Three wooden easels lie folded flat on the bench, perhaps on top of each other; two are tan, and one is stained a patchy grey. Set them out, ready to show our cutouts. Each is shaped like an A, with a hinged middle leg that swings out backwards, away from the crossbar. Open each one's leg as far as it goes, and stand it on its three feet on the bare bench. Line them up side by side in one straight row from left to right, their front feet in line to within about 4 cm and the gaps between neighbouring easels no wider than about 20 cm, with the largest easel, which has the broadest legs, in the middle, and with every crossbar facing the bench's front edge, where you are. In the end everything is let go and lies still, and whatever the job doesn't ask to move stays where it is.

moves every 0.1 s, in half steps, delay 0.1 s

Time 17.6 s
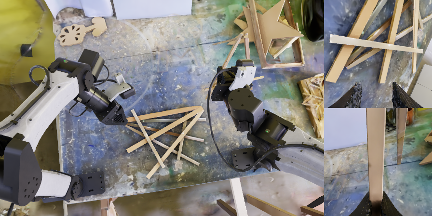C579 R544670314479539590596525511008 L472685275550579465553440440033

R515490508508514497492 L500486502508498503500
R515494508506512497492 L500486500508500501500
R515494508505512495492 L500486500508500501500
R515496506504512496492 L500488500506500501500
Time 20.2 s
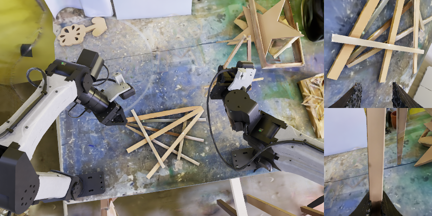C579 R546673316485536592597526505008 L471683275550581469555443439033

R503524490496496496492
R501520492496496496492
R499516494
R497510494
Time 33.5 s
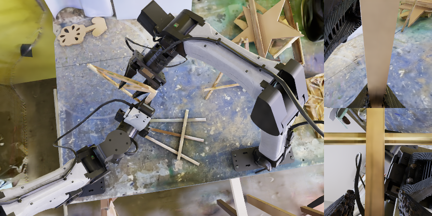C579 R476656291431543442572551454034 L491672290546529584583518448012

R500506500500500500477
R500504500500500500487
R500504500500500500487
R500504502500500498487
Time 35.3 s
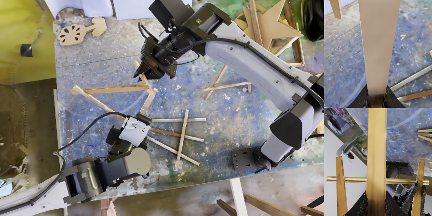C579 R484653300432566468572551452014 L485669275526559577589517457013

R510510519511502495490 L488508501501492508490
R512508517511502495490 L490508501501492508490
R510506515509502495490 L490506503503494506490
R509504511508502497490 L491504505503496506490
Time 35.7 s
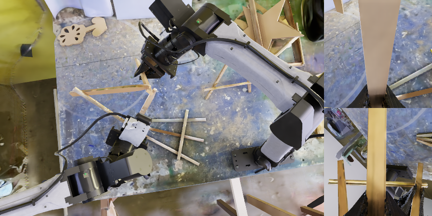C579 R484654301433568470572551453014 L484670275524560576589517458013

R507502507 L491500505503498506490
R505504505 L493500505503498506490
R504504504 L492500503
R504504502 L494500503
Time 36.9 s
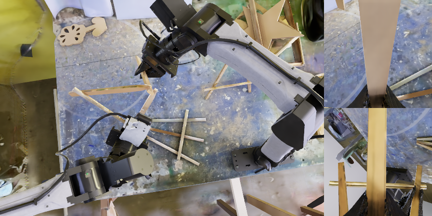C579 R485654302432568473572553454014 L484670275522560577589519460012

R502504504
R502504504500500498525
R502504504500500498525
R502502502498502498520
R493496491494500501500 L512502497497504494490
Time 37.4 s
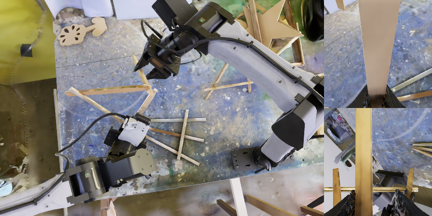C579 R486655304434571475573552456038 L482670276519559578589523461012

R488494487492500503500 L514502496497504492490
R489494489492500503500 L512500497497504492490
R500492486490498499500 L512500497497502492490
R514490482488498497500 L512500497497502492490
R531472488490496497500 L512498499498498486490
R545454493490494499500 L510494503500490484490
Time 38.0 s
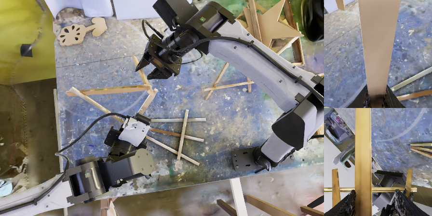C579 R487655304435571475573551455038 L482670275519560578589523461012

R563432509500492502500 L519486510502474470490
R577422517509490505500 L528482515503460459490
R589424524523484505500 L557480538502446447490
R592424528539478508500 L583482553499440440490
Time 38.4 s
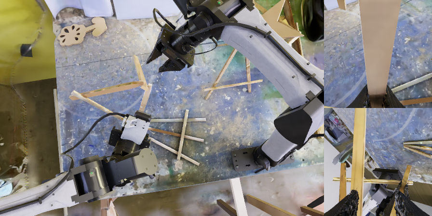C579 R497648308436573475575550456038 L486669277519558579595510470012

R589434524553470508500 L592490584495436438490
R587442518565464506500 L589500604493434438490
R578456513573460506500 L580516616492434449490
R570470510575458503500 L579530610491438459490
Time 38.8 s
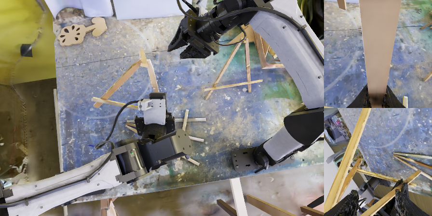C579 R509642313437575482577558472038 L500668287513557581599486495012

R558488499566460500500 L574548582493452475490
R546496497558462499500 L559564558493464491490
R528500497544470501500 L526564529495478505490
R518500496530480502500 L504558516497486510490
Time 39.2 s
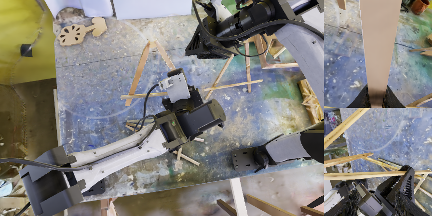C579 R520640310439579493579561505038 L518672303504558581591464521012

R508496501523488503500 L487540506497492512490
R503492508517494504500 L482526504499494512490
R499488512517496504500 L484522504499494512490
R500488514515498504500 L484522504499494512490
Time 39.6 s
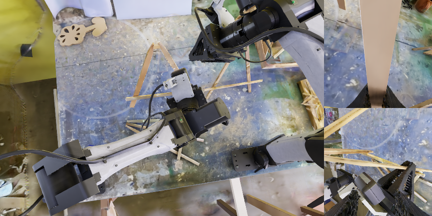C579 R521641309440580493579560514038 L519675304503559581591464523012

R499486512513498505500 L484522504499494512490
R499486512513498505500 L482524502500494514490
R499488510510498503500 L482524502500496514490
R501490508508500503500 L484516500499496510490
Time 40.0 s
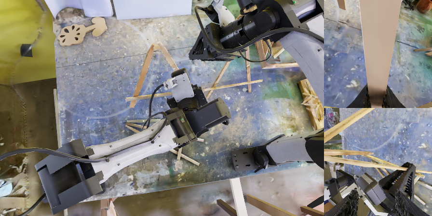C579 R521640309440579495578560516038 L519676305501559581591465524012

R500494504 L490506501499498506490
R500496504 L494502501
hold
R500504500
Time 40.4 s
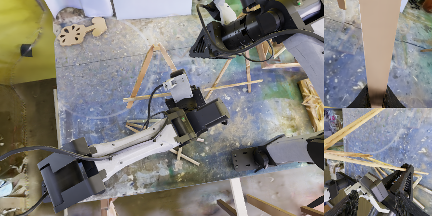C579 R521639310438579498577561518038 L517678305497559581592469526012

R500504500
R500504500
R500504500
R500504500
R500504500
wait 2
L504504502500502498490
L509508505498502496490
L511512509497502494490
L513510507497502494490
L517512504497504492490
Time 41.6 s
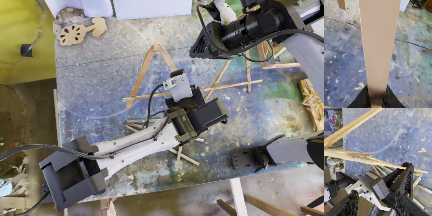C579 R521639310438579498577561518038 L517679305496559580592471527012

L520510502497504490490
L520510500497504490490
L518516500497504492490
L516518500497504492490
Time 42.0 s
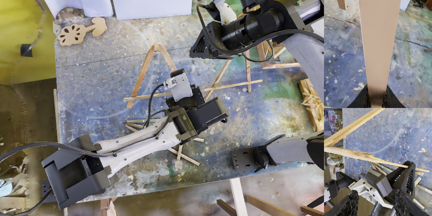C579 R521639310438579498577561518038 L517680306496560580592470527012

L516514500499504492490
L514516496497504492490
L509520493497504494490
L507520491497504494490
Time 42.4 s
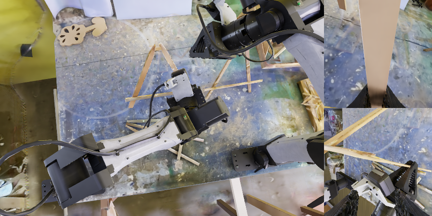C579 R521639310438579498577561518038 L518681306497559581591469526012

L507526487496504496490
L504530483496504498490
L502534482494504501490
L498534482494504501490
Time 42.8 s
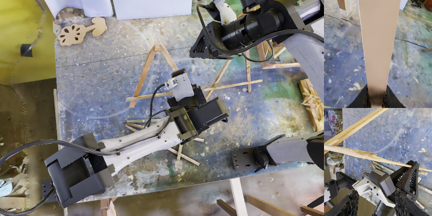C579 R521639310438579498577561518038 L519682306497559581591468526012

L498530484494504501490
L498526484494504501490
L500524486496504498490
L500522486496504498490
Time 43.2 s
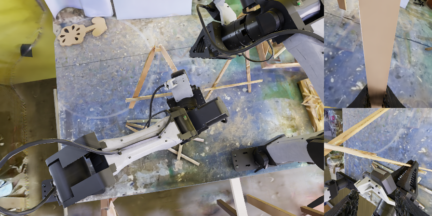C579 R521639310438579498577561518038 L518683306496559580591469527012

L500522486496504498526
L502520486496504498526
L505516487496504498521
L507510489
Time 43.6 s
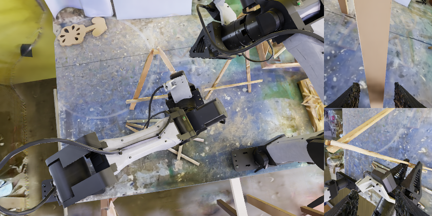C579 R521639310438579498577561518038 L517685306496560580592470527037

L507506491
L503504494
hold
hold
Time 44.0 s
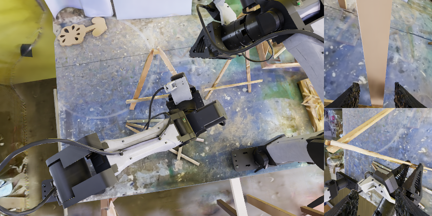C579 R521639310438579498577561518038 L518686304498561579592470526037

hold
hold
R496508500514486498496 L493494489498498504500
R492516501526472499500 L486492480497496506500
R491540489542450497500 L485472453499498508500
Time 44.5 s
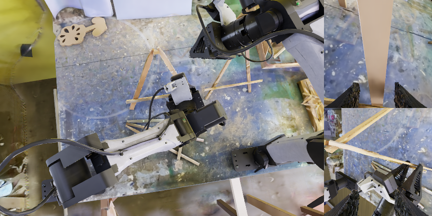C579 R522640310439579498577560520036 L518686304498561579591469526037

R490552479556430496500 L484450433499502508500
R490562463566420494500 L483422403499516506500
R491554455572412496500 L479396392502526500500
R480550448574412497500 L457380392500544498500
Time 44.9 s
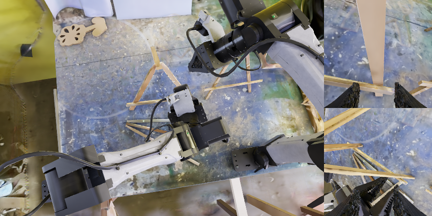C579 R522655306445583492571551549035 L519682292502562578593471521037

R466552450572414498500 L446382396496556498500
R441564442570416494500 L429386406490570503500
R425570440568420492500 L427390410489580507500
R409578442565424490500 L426390414493584505500
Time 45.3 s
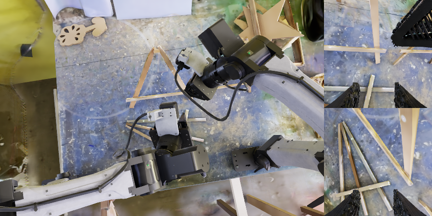C579 R518670293455589491544531585035 L511663276526563573593465497037

R402586451561428491500 L426392414496586504500
R413596466549440490500 L428400420502578502500
R431608474539450487500 L429404430506570499500
R464584484525468489500 L446418452508550497500
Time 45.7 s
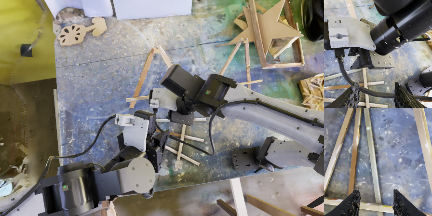C579 R506687281466594496510508599035 L500644263555560558583458464037

R482554488515480492500 L462420470511534491500
R490520497510488499500 L482436484509522491500
R490504499508492503500 L491454491507514493500
R490498497506492503500 L495464495505508493500
